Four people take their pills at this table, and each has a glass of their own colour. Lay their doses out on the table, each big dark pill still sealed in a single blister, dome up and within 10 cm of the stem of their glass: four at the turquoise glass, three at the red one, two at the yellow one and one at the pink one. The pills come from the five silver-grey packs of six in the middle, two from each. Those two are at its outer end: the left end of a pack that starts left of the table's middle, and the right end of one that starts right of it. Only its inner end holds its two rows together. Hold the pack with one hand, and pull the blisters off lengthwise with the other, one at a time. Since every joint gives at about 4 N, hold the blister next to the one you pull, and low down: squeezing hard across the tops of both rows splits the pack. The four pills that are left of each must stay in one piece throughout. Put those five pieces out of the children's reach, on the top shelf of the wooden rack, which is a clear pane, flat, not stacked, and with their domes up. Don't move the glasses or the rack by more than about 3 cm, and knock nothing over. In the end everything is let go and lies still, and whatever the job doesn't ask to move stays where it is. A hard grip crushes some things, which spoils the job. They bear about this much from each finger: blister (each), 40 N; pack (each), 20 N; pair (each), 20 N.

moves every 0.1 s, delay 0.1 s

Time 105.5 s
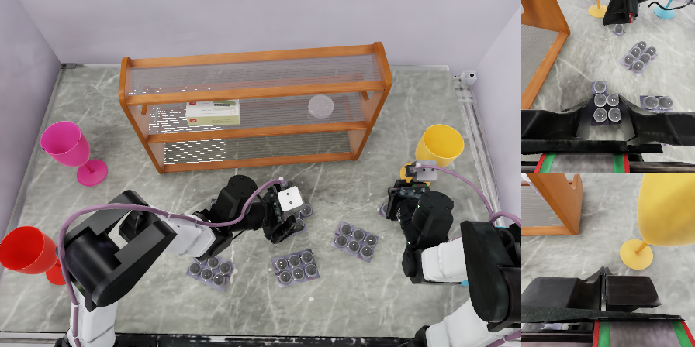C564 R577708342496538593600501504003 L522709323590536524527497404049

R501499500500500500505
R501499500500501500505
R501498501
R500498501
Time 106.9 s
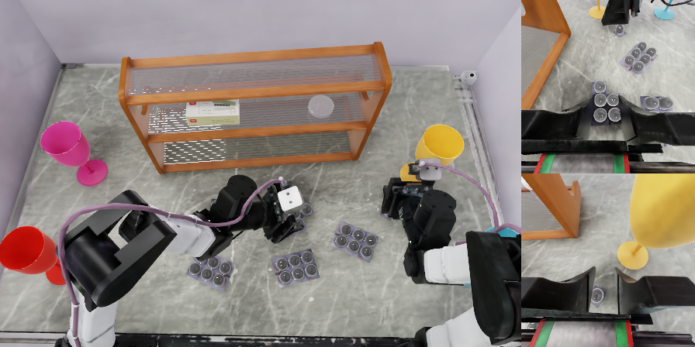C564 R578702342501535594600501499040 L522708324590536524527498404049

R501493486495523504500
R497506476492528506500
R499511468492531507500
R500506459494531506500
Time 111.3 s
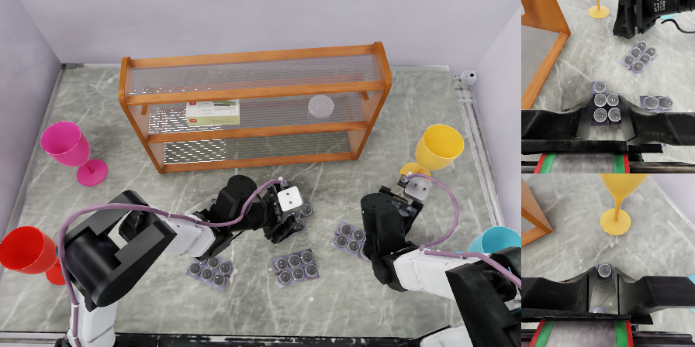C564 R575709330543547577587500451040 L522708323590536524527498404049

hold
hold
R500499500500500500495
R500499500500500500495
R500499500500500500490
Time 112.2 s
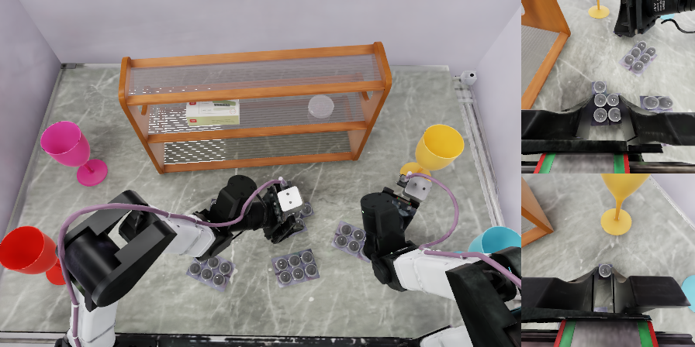C564 R575709330543547577587500451024 L522708323590536524527498404049

R500500500500500500490
R500500500500500500495
R500500500500500500495
R498495499499498500495
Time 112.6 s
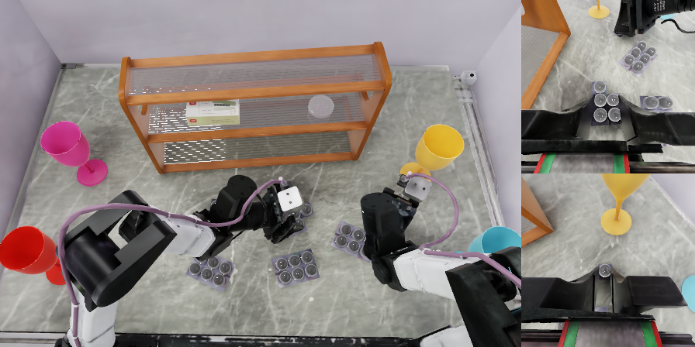C564 R575709330543547577587500451024 L522708323590536524527498404049

R497491497499497499505
R495478508501488499500
R495466519505481499500
R500466536510472497500
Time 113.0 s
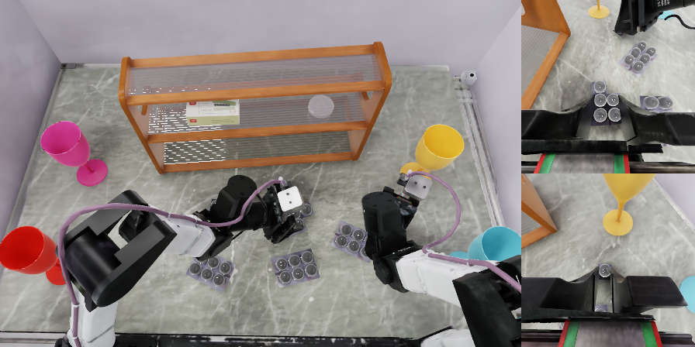C564 R575704332536547581591502458024 L522708323590536524527498404049

R505470549515467495500
R502484541515468494500
R496493528515471494500
R489498517513478495500
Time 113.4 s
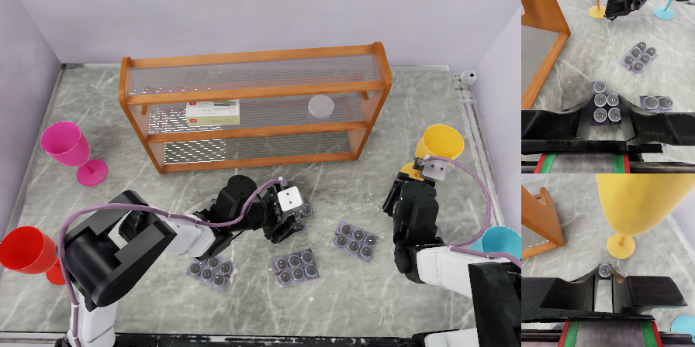C564 R580704341521542589597503475024 L522708323590536524527498404049

R489503510511485496500
R493504506507491497500
R497503503505495498500
R499496502505497498500
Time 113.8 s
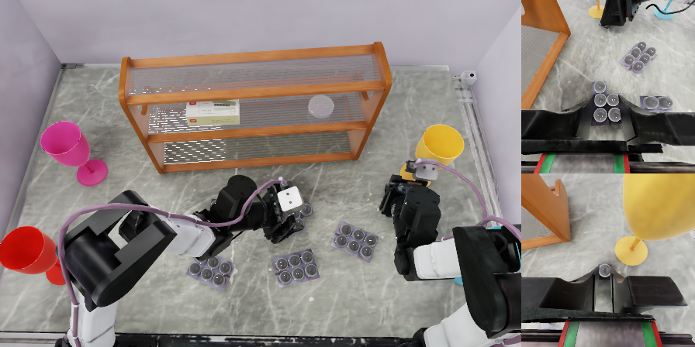C564 R577708343511539592599503486024 L522708323590536524527498404049

R500494501505498498500
R500495499504498497500
R500496499504498497500
R500497498503498497500
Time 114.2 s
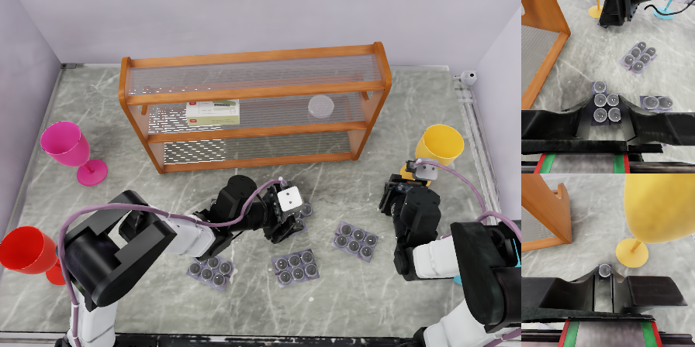C564 R578707344511536592599504487024 L522708323590536524527498404049

R500498497502498497500
R500497498502498498500
R500497500
R500497501
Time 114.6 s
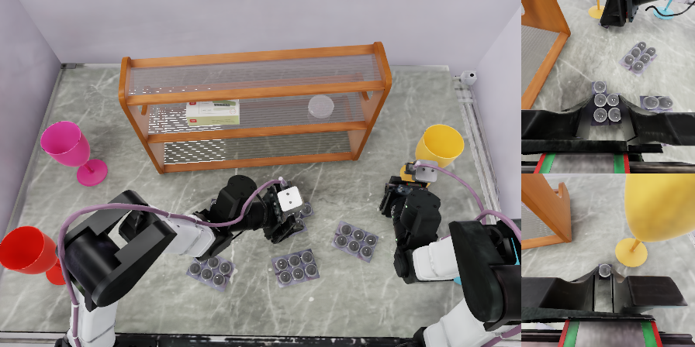C564 R578707343511535593599502488024 L522708323590536524527498404049

hold
hold
R500502499
R500502499
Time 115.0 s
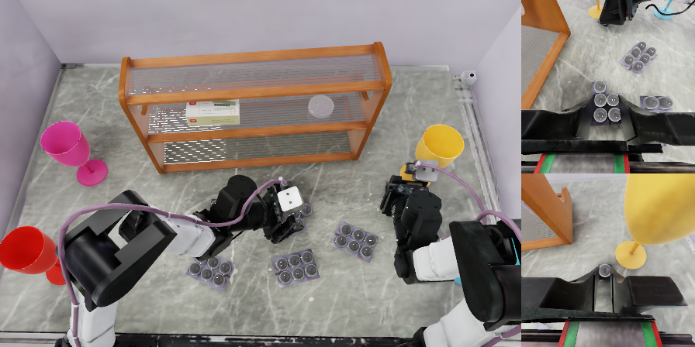C564 R578707343510534594599501488024 L522708323590536524527498404049

R500502499
R500502499
R500502499
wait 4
R500501499499500500514
R500500499499500500512
R500501499499500500510
hold
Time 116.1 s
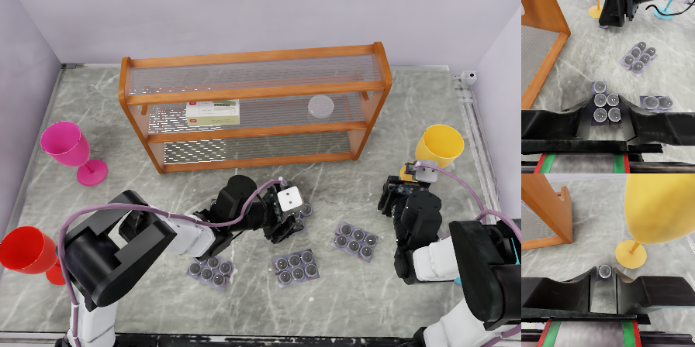C564 R578707343510534593599501488035 L522708323590536524527498404049

hold
hold
R500488500503500501500
R500476500507500501500
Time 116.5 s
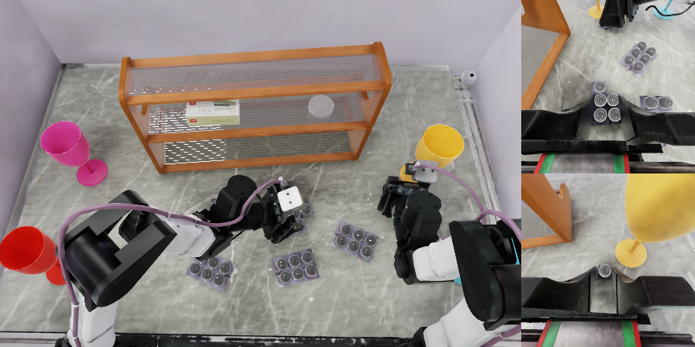C564 R578707343510535593599501488035 L522708323590536524527498404049

R499467496510500501500
R497463493511499501500
R493473489507496500500
R490483487503493500500
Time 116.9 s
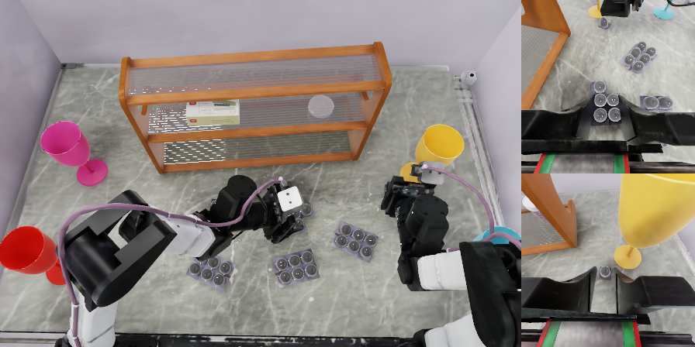C564 R578698341510526596599503489035 L522708323590536524527498404049

R469497486497478498500
R448506485493464497500
R431512485490452494500
R421514484488445493500
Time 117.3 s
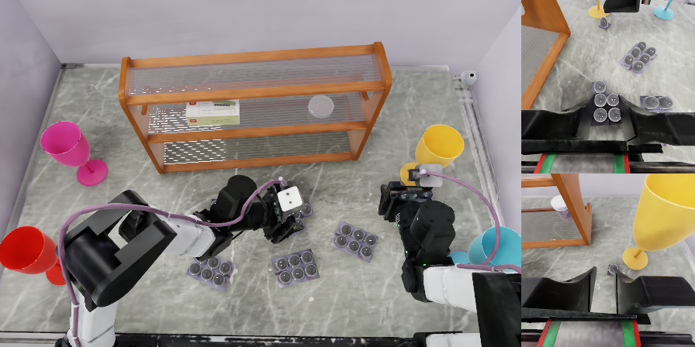C564 R568698337488530595599502512035 L522708323590536524527498404049

R419508480490440492500
R421499475493438492500
R430497468496438493500
R435497463498439494500
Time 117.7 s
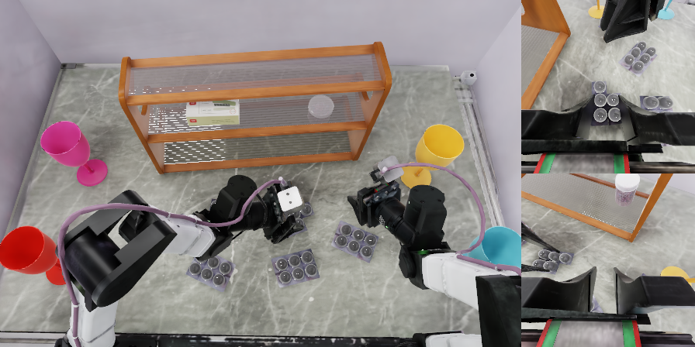C564 R548699333444541572579500561035 L522708323590536524527498404049

R442501471501447496500
R445507478502455498500
R456515486500470499500
R466515494499482500500
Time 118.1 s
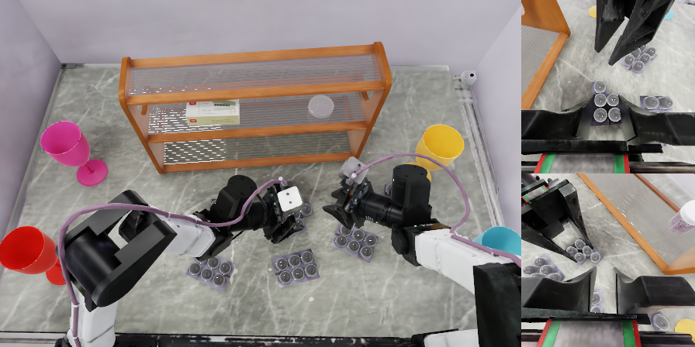C564 R532702327420544540544499590035 L522708323590536524527498404049

R476511499499489500500
R479508503499491501500
R482507505499492501500
R483508505499493501500
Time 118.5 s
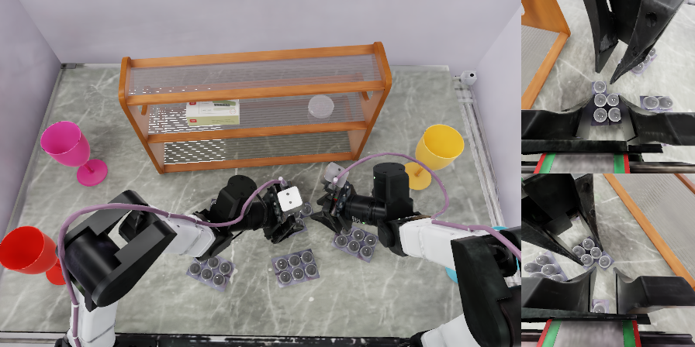C564 R529706327418547534540502592035 L522708323590536524527498404049

R486506504499494501500
R487505503500494501500
R489500502501495501500
R490497502502495502500
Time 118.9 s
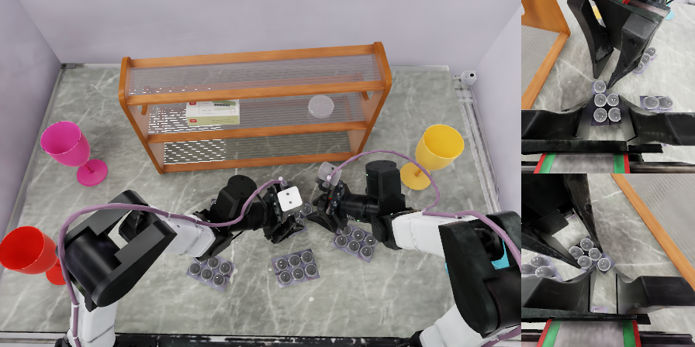C564 R527710328418548532538504592035 L522708323590536524527498404049

R490496501502495502500
R491496502502496502500
R491496502502496502500
R491496502502496502500
R492496501502496502500
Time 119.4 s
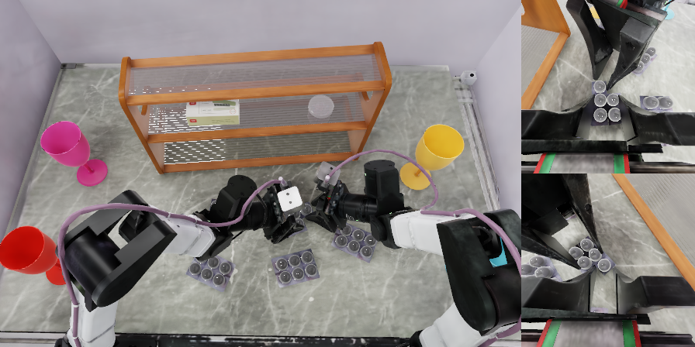C564 R526709328418548531537505593035 L522708323590536524527498404049

R494496501502497501500
R496497500
R497497500
hold
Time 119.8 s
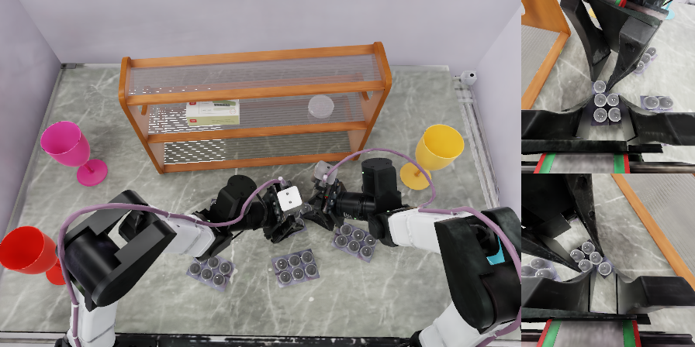C564 R524708328416546529534503594035 L522708324590536524527498404049

hold
R502501501
R502501501
R502501501
R502501501
R502501501
R502501501
R502501501
R502501501
R502501501500501500495
R502501501500501500495
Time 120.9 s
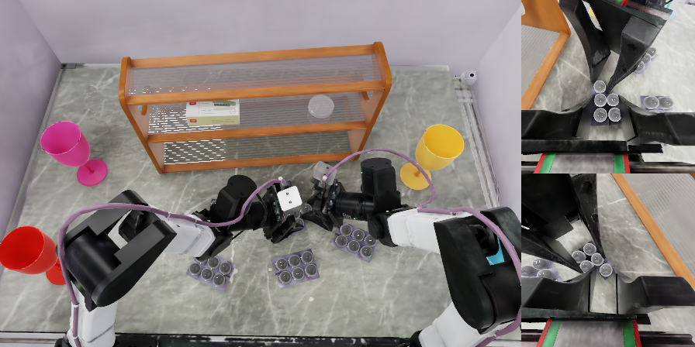C564 R524708328416546529534503594035 L522708324590536524527498404049

R501501500500501500490
R500501500500500500490
R500501500499500500490
R500501499499500500490
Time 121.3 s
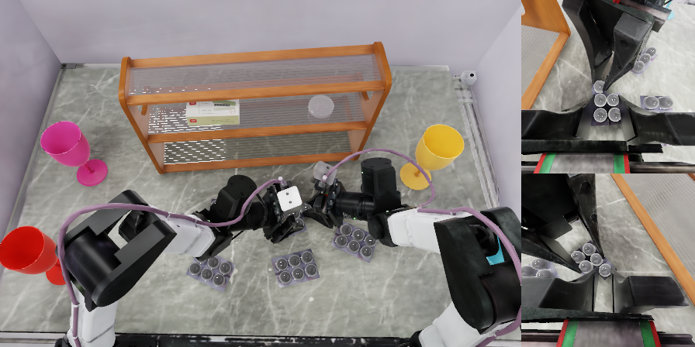C564 R524708328416546529534503594023 L522708323590536524527497404049

R500501499499500500490
R500501499499500500495
R500501499499500500495
R502501498499499500495
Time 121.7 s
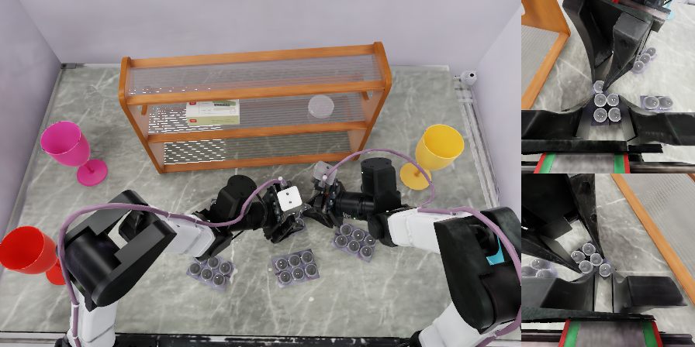C564 R524708328416546529534503594023 L522708323590536524527497404049

R503501497499498500505
R506501498
R509501499
R513497501498499500500
R516493503
